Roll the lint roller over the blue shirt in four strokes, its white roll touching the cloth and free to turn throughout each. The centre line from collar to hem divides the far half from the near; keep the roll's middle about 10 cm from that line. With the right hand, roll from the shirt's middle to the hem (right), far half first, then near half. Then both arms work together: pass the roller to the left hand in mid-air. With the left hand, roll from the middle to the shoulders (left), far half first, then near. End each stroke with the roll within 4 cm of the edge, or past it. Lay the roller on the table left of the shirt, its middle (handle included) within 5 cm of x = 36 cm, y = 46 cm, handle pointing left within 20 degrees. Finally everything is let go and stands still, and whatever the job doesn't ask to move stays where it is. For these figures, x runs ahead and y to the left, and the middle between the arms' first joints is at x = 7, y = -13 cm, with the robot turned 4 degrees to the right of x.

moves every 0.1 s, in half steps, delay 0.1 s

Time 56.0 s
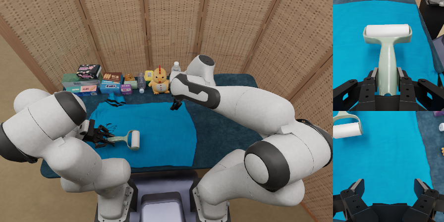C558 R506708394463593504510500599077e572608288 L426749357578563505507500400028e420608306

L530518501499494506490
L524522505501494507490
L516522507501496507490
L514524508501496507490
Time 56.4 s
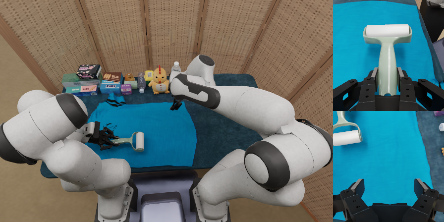C558 R506708393463593504510500599077e572608288 L432751356578563506508499400028e421608305

L512524508501496507490
L510524507502498505490
L508526506502498505490
L506528505501498507490
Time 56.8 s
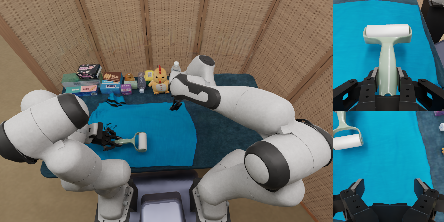C558 R506708393463593504510500599077e572608288 L435752356578563506508500400028e421608306

L505530504499498506490
L500526504499498506490
L495524506499498506490
L492520507499498506490
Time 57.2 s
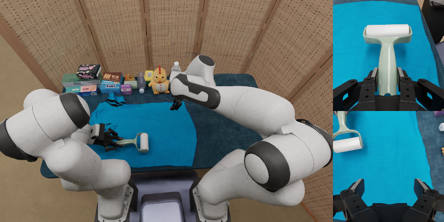C558 R506708393463593504510500599077e572608288 L437754355578562507509500400028e422608307

L490520508499498506490
L490518508499498506490
L490518508499498506490
L492516507498500505490
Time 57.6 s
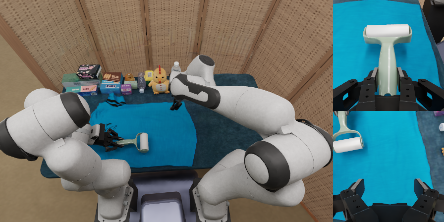C558 R506708393463593504510500599077e572608288 L437754355577563508510501400028e422608308

L495512506
L495506506
L495502506
L496498505
